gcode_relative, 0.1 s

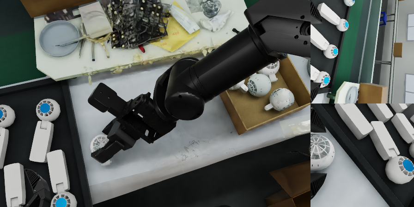R 451 32 30, 25 58 -78, 52 -76 -39, 70. L 474 224 200, 94 -14 -30, -14 -99 2, 94. Camera 233 21 889, 24 -19 -95, -61 -79 0

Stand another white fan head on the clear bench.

T1 G91 G1 X-0.7 Y-2.5 Z4.1 A0.0 B0.0 C0.0 S76.4
